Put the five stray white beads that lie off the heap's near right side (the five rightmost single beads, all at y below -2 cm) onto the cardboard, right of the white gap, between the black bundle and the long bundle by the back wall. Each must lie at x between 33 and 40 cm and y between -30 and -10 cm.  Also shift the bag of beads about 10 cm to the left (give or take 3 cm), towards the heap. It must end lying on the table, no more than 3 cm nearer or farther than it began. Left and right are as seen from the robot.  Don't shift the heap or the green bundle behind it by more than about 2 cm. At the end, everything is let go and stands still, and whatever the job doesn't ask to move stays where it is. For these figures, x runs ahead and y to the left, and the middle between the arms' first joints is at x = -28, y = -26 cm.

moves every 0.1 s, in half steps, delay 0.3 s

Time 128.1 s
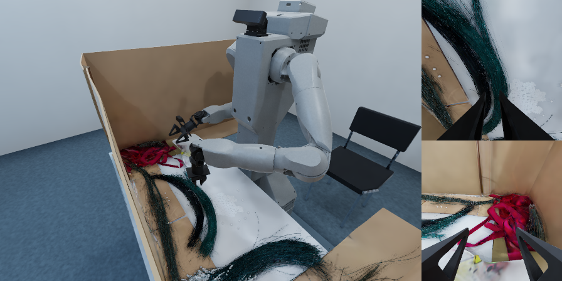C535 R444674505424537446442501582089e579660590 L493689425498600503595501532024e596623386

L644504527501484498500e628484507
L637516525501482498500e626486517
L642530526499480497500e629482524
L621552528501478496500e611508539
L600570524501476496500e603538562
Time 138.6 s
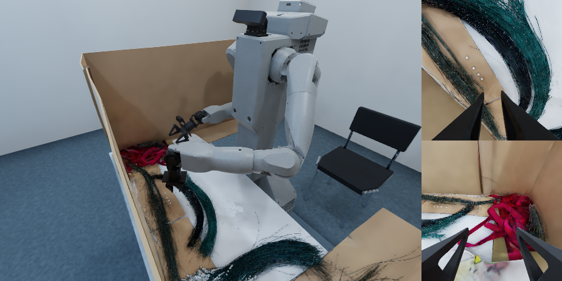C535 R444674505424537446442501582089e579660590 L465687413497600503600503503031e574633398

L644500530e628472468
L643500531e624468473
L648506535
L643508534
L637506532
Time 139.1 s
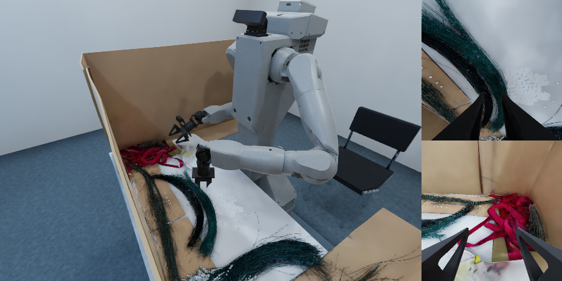C535 R444674505424537446442501582089e579660590 L497688421498600503600502503031e602628389

L631516531
L627528530
L589548522
L551560510
L513550502
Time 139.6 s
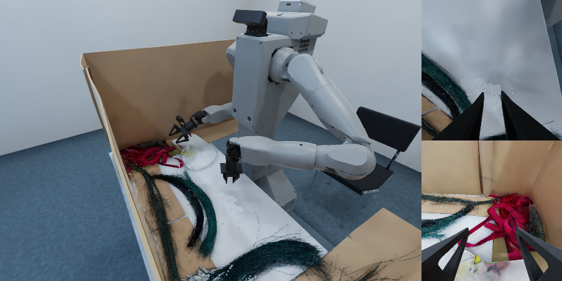C535 R444674505424537446442501582089e579660590 L532690431498600504600502503031e628619386

L498534506
L494522501
L496516502
L499510502
L499506502
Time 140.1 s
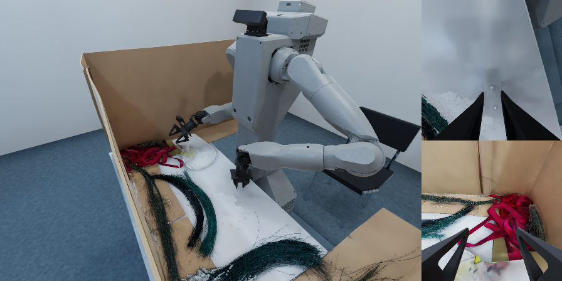C535 R444674505424537446442501582089e579660590 L539701431500600503600500503031e635618388

L499504502
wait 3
L501508506
L503514507
L504516505
L502516504
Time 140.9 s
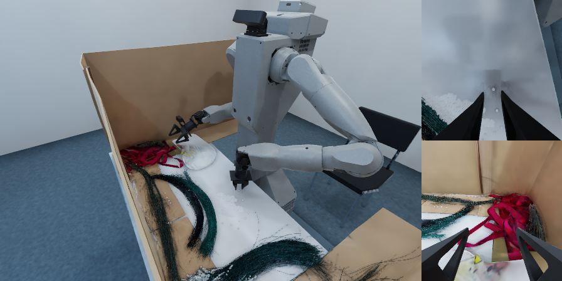C535 R444674505424537446442501582089e579660590 L539703431499600503600501503031e635619388

L498510499
L498506499
L500502500502498501469
L500502500502498501469
L501500498500500500482
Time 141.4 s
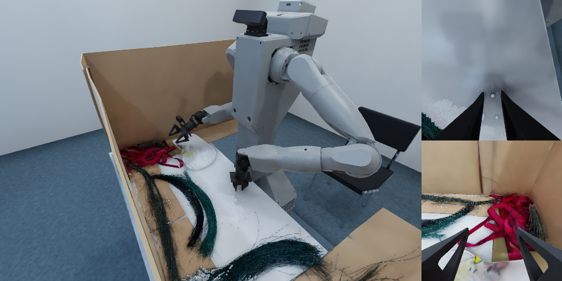C535 R444674505424537446442501582089e579660590 L539706432500600503600500503031e635620389

hold
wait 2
L498492499
L498482499
L500466500
L502452501
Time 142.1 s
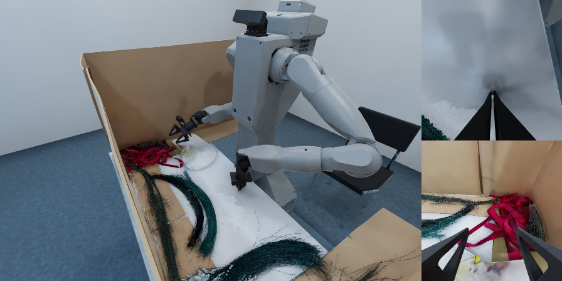C535 R444674505424537446442501582089e579660590 L539706432500600503600500504004e635620389

L501462496
L502482494
L504496498
L504498501
L504498501
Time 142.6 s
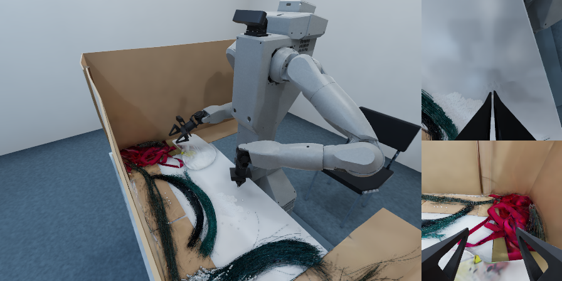C535 R444674505424537446442501582089e579660590 L538699432498600503600502503004e635618388

hold
hold
L496478499
L491458496
L449452483
L413456465
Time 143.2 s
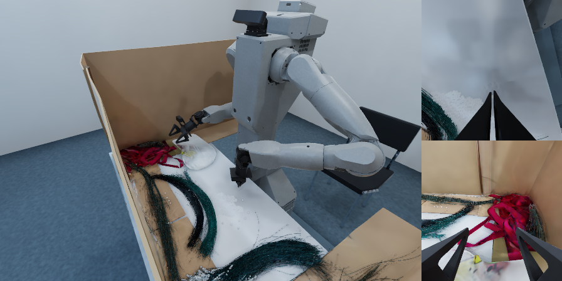C535 R444674505424537446442501582089e579660590 L539699432499600504600501503004e635618388

L379472454
L366486463
L368496464
L369496462
L369494462
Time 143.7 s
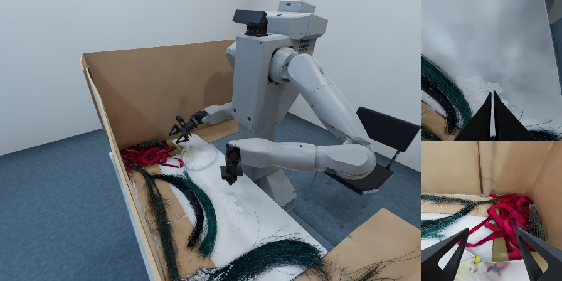C535 R444674505424537446442501582089e579660590 L524691425500600503600500504004e624620386

L368492459
L367492461
L369492462
L370496463
L369496462e380490520
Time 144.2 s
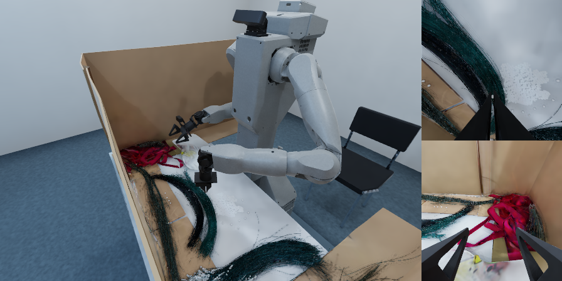C535 R444674505424537446442501582089e579660590 L494691415500600503600499504004e599628389

L381518465e387488525
L390532467
L432546483
L473560501
L499552512
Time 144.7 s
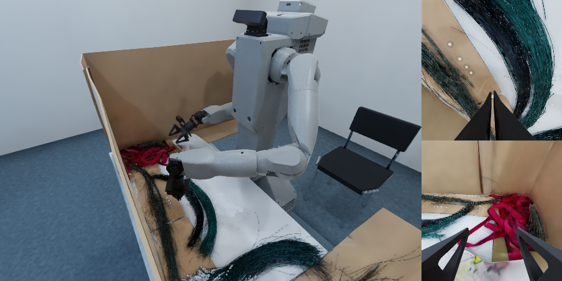C535 R444674505424537446442501582089e579660590 L464693404499600503600501504004e573628394

L508540503
L505522496
L501514498
L500506500500500500514
L500504500498500499512
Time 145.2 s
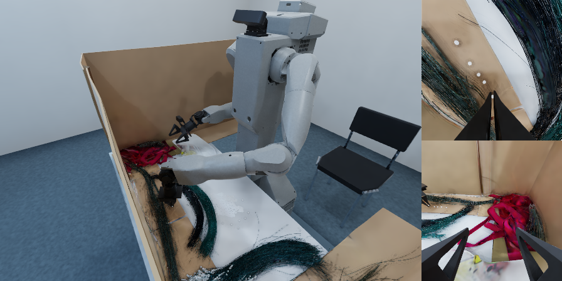C535 R444674505424537446442501582089e579660590 L458703404500600504600500504004e565630400

L503504499498500499510
hold
hold
hold
hold
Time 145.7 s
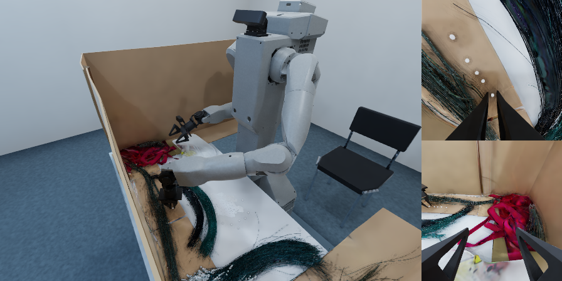C535 R444674505424537446442501582089e579660589 L458704403500600503600500504014e565630400

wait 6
R506502516503506495460 L499484502
R513506535504514491460 L500466500
R523510559505518489460 L500442500
R533516573505518486460e548472522 L498424496
R537518585506518485462e550466536 L511418483501500503511
R537518588506516487478 L525422481501500503511
R536522590508516488500 L549444480499498502506
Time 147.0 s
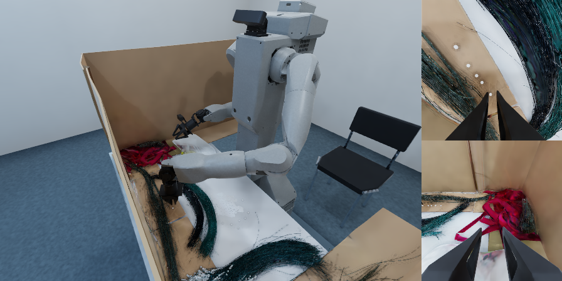C535 R447675512422543454450502587031e585658589 L459699406501600503600499503014e566629398

R539528585506518487500 L562458479e560466454
R534544571505518486500e539468521 L560478483e554468459
R527554560505518486500e527476518 L548486479
R516550533506514487500 L520488485
R505544513508516488500 L502490497
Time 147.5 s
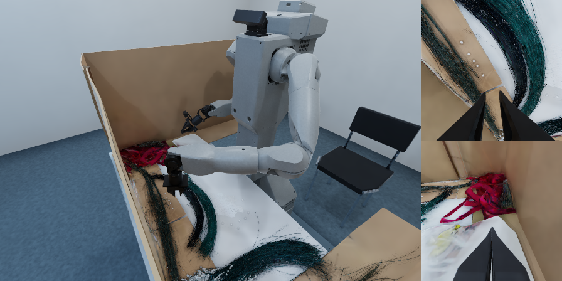C535 R456682535421554471467502594000e597650594 L470684403500600504600500503024e575623390

R500524500503510492500 L497496505e494488494
R498506492e493504500 L498496503e494488494
Re493500514 L497494498
L495492497
L497496501
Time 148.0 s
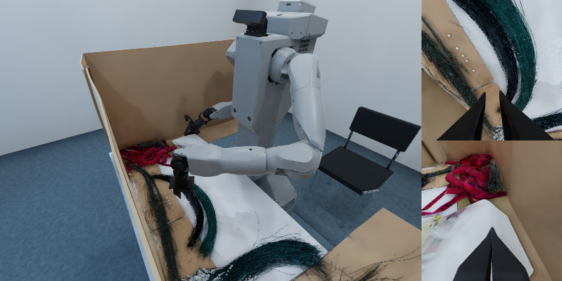C535 R458690539424561480476502597000e599649592 L472684401500600503600500504024e580620387

hold
hold
hold
hold
hold
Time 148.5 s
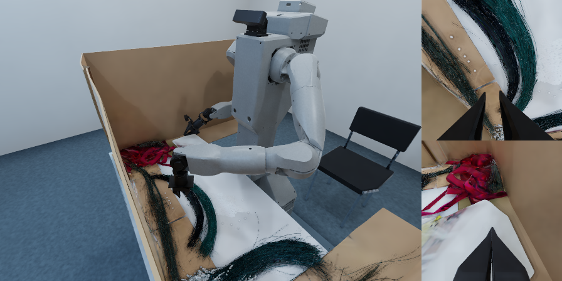C535 R457690539424561480475501597000e598649594 L472682401499600503600501504024e579620386

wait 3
R503514502
R507528504
R505534503
R503536502e487498527
R500528500e482500531
R500530500
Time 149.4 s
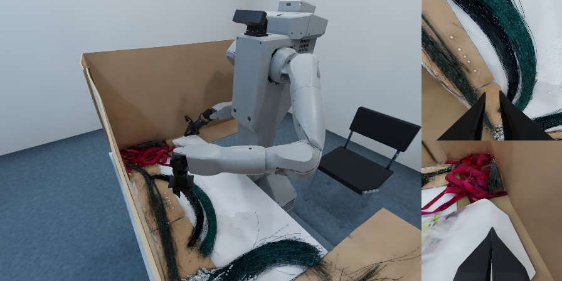C535 R458693540423561480476501597000e598649594 L472682401499600503600501504024e579620386

R509530494
R517530485
R526528472e499498504
R537526460500498493500e501496506
R546528446497496491500
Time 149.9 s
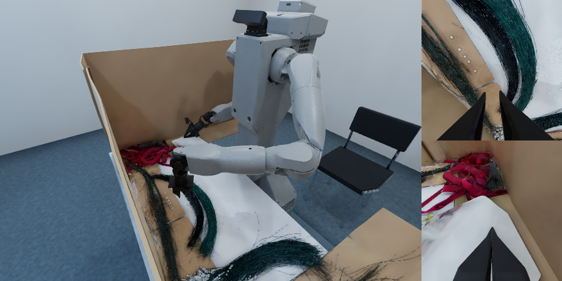C535 R457695540421558481477499597000e597649598 L472682401499600503600501504024e579620386

R547528448497494491500
R551530445498496489500
R551530445498496489500e503498502
R551530445498496489500e500498507
R550530444498494489500
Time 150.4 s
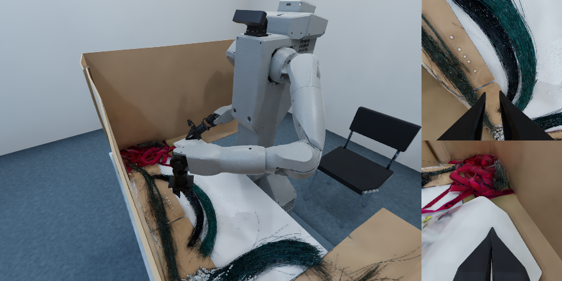C535 R462695531419556482478498597000e597649597 L472682401499600503600501504024e579620386

R546530454500494490500
R546530454500496490500e499500502
R540530462498496489500e491502510
R533530469498494489500
R523530484501494491500
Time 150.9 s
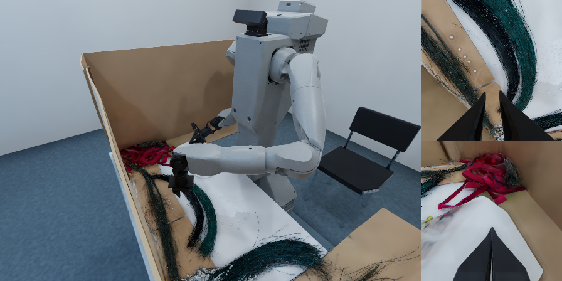C535 R469695520419557483479499598000e598649596 L472682401499600503600501504024e579620386

R521530487501496491500
R521530490500496490500
R520528492500496490500
R520528492500496490500
R520528492500496490500
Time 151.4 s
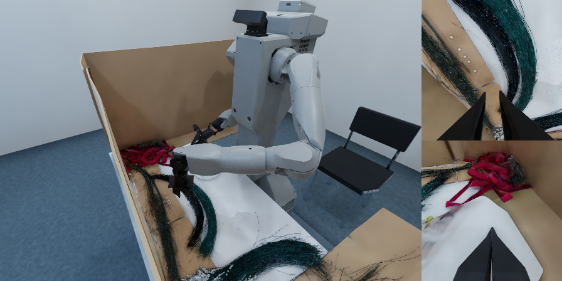C535 R471695518420557482478500598000e597649597 L472682401499600503600501504024e579620386

R520528492500496490500
R520528492500496490500
R518510491500496490500
R518492491500496490500
R516462491500496493540
R509438494499498497540e495496518
R499424497498498499540e488500518
R493420500500498500540
R493452503502500501540
R496484499499500502535
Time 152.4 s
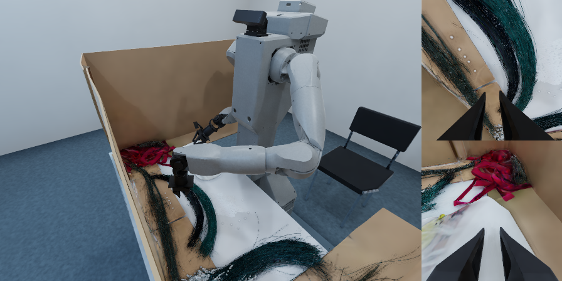C535 R475686516424562480476501597042e598648597 L472682401499600503600501504024e579620386

R497504501500500500518
R499504502500500500507
hold
hold
hold
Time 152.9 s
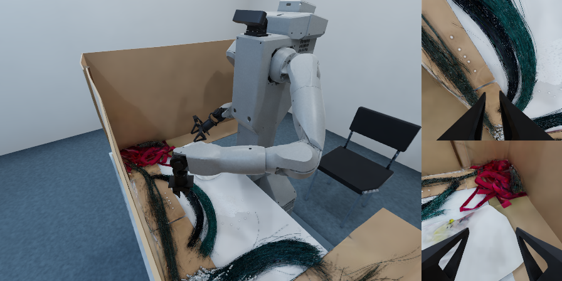C535 R474679516423561480475501597089e597648598 L472682401499600503600501504024e579620386

hold
hold
hold
hold
hold
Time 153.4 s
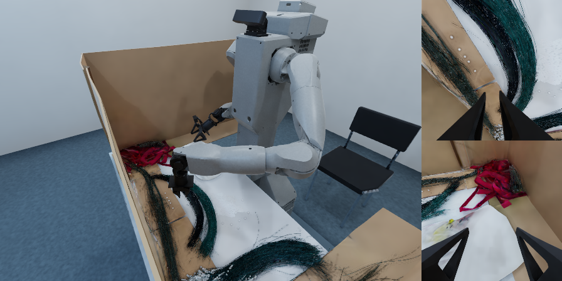C535 R474680516423561480476501597089e597648598 L472682401499600503600501504024e579620386

hold
hold
hold
hold
hold
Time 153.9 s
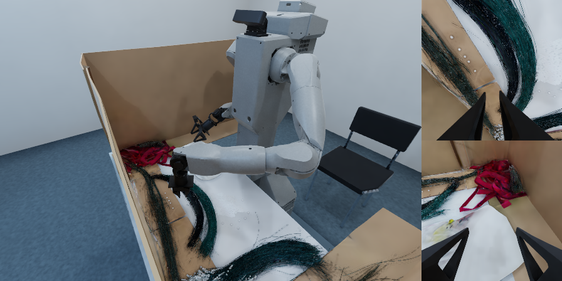C535 R474680516423561480476501597089e597648598 L472682401499600503600501504024e579620386

done
